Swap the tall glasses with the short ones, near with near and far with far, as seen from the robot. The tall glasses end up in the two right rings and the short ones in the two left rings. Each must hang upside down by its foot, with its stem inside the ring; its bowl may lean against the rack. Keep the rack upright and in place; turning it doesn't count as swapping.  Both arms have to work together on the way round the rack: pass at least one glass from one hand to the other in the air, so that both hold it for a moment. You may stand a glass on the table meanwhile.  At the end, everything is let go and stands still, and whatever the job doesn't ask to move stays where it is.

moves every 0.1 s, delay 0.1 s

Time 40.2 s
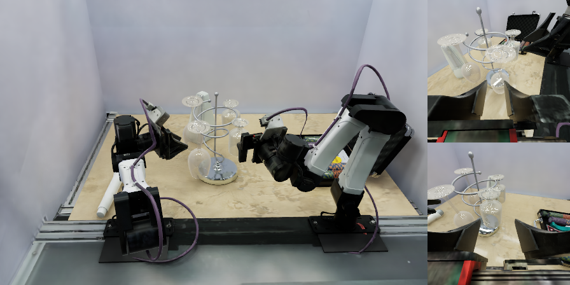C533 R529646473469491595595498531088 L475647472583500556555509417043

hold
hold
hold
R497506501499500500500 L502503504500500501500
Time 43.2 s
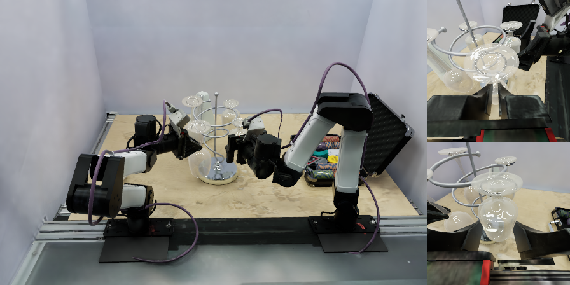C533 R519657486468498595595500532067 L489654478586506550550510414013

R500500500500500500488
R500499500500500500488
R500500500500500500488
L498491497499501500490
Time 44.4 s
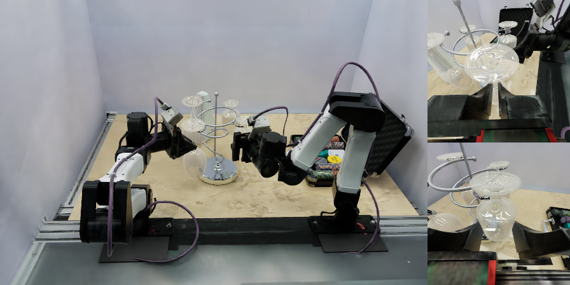C533 R524655483470498596596499530067 L483650470587507549549508413013

R522508485500499494490 L496491479496497506490
R526509488499495494490 L507484482495498510490
R528510492498492495490 L513482485494497512490
R531510499498490495490 L521479494494496512490
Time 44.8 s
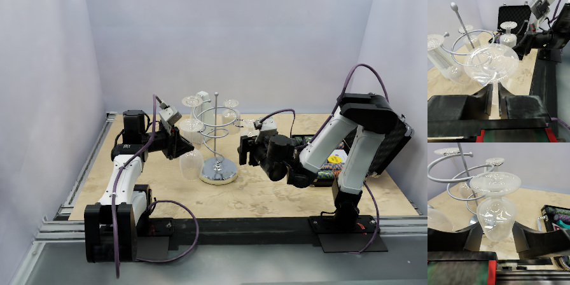C533 R532655480467500595594496533067 L487644462588514544544509410013

R529509505497489496490 L522477505494492510490
R520511505497491496490 L511484515495488508490
R512512504497491496490 L511481523497484505490
R507514503497492495490 L513473527500483502490
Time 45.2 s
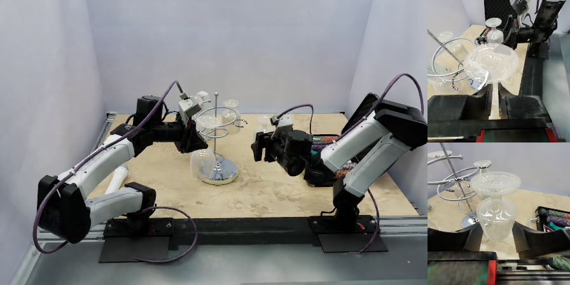C533 R540653484465500594594498535067 L494641462587526542542507409013

R508515504497493495490 L522463526502485500490
R509511504497495498490 L520462523504488497490
R509508503498495499490 L522460527505483494490
R509508504498495499490 L527460527506481492490
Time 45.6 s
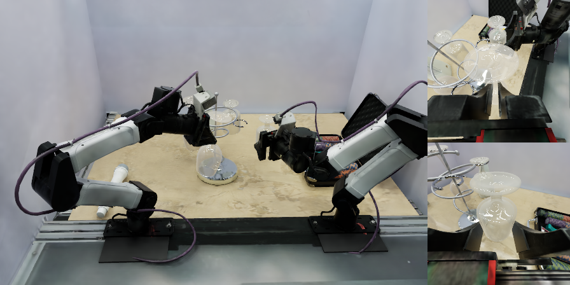C533 R542654486462502592592496538067 L501640465582534545546506412013

R510508504498496499490 L531457525506481491490
R511507505498496500490 L535458523506476488490
R510507504498496500490 L533463524506469485490
R509500505499496501490 L529478515507466485490
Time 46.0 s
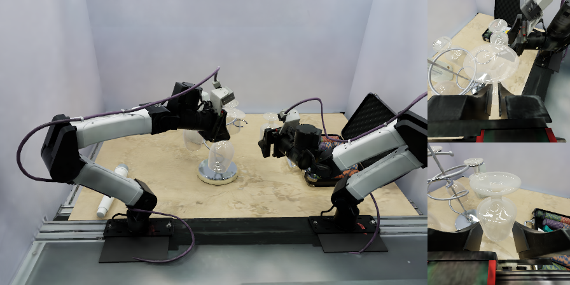C533 R547654490462503592592496538067 L514639467576536554555507417013

R505493505500495503490 L524486512508465484490
R501494502500495503490 L510482516508469484490
R500495502500495503490 L505487516508469483490
R501495502500495502490 L504491513508469483490
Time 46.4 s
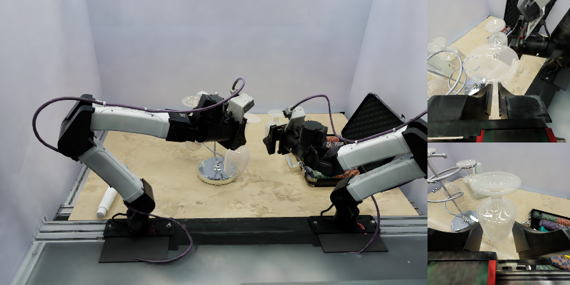C533 R550653492460504592592496540067 L523641467563528572573509432013

R504494504500495502490 L511491510508468482490
R506492505500496503490 L516491506508469482490
R507490506501497504490 L511490512507470483490
R506489506501498504490 L507486515507471483490
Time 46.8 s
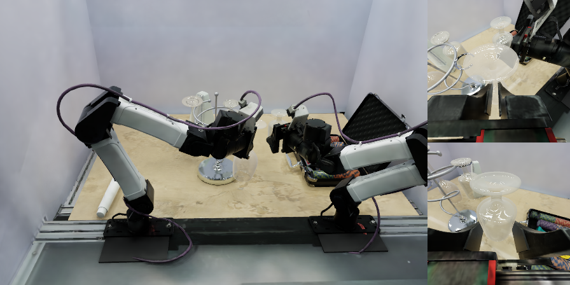C533 R554653494461505592592496540067 L529648466549522585585512448013

R502489504502498504490 L503481520507473483490
R498488501502497504490 L502478522507475484490
R494487499502497504490 L499481521506478486490
R494487499503497504490 L497485519506479488490
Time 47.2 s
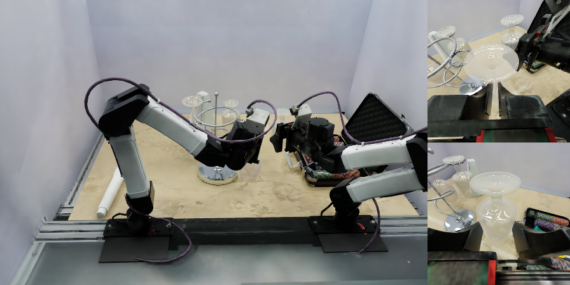C533 R556654495461507592592496540067 L532650470535515592592510463013

R495486500503498505490 L495484514505483489490
R496484501504498505490 L495485514505484490490
R496484501504499505490 L495485513504485491490
R496485501504499505490 L496486513504486492490
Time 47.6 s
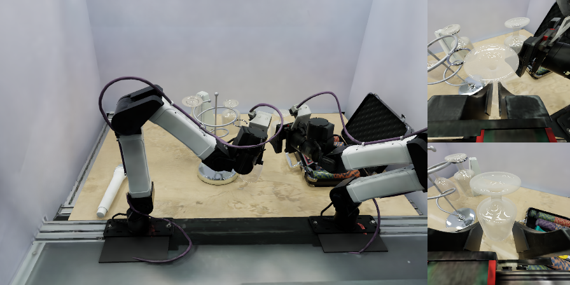C533 R555654495459507591591496541067 L533651472529512595595508470013

R497486501503500504490 L497489512504487494490
R499490502502500503490 L496490511504488494490
R500494501 L496491510503489495490
L495489509503490495490
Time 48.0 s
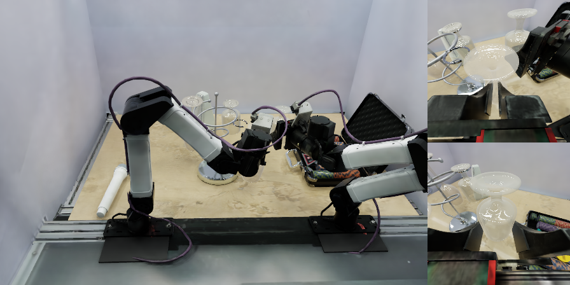C533 R554650495459502591591499541067 L534654473524511596596508475013

L495486508503490495490
R500503500 L494485507503491495490
R500503500 L494484507503492495490
R500503500 L494484507502492495490
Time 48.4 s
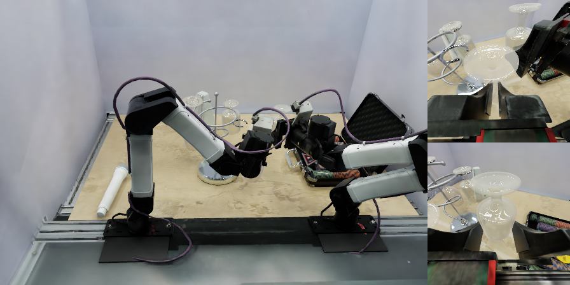C533 R554650495458502591591499542067 L534654474523510597597508476013

R500503500 L494485506502492496490
R500503500 L494487506502493497490
R500503500 L494493504501495498490
R500503500 L495498502
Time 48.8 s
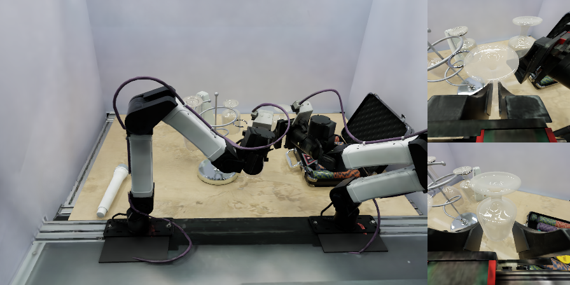C533 R554650495458502591591499542067 L533650475517507598598505482013

R500503500 L497499500
R500503500
R501503500
R501502500
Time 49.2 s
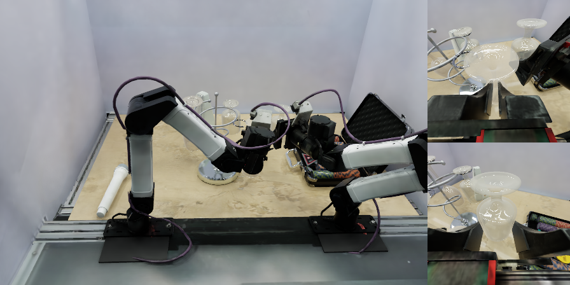C533 R554650495458502591591499542067 L533650476515507599599505484013

hold
hold
hold
hold
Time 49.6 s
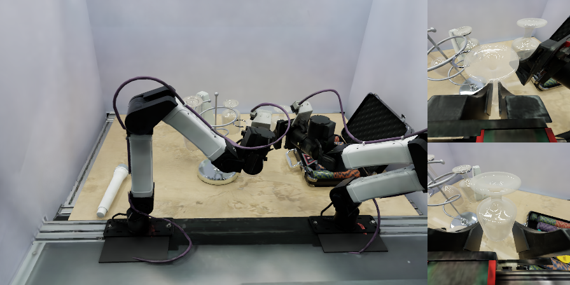C533 R554650495458503591591499542067 L532650476515507599599505484013

hold
hold
hold
hold
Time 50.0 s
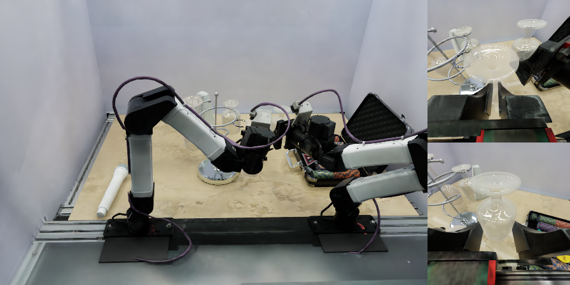C533 R554650495458503591591499542067 L532650476515507599599505484013

hold
hold
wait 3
L499502501499501500490
L498503502499502499490
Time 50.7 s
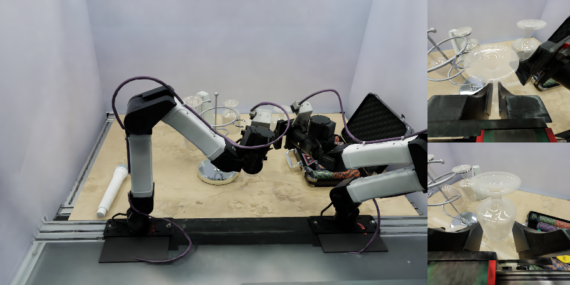C533 R554650495458503591591499542067 L533650476517507598598504483013

L495499505499502498490
L493497507499501497490
L492499507
L493503505
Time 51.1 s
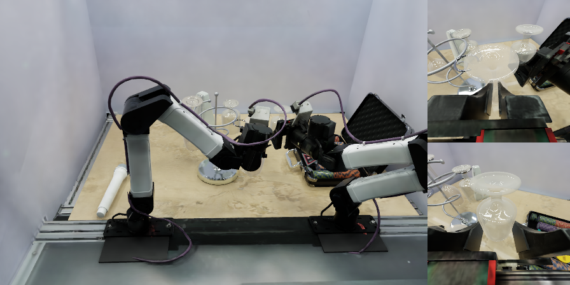C533 R554650495458503591591499542067 L532647477518507598598500482013

L495508502
L496510501
L495510501
L495510501
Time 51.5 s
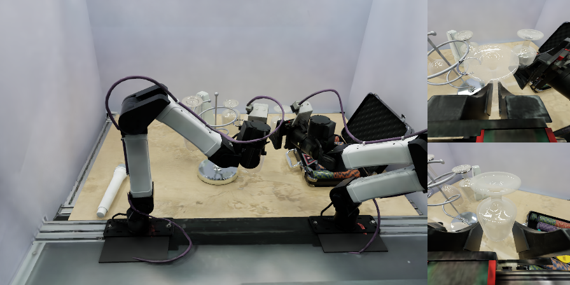C533 R554650495458503591591499542067 L532647477519507598598500481013

L491508505
L489505508500501501490
L486501511
L485497512
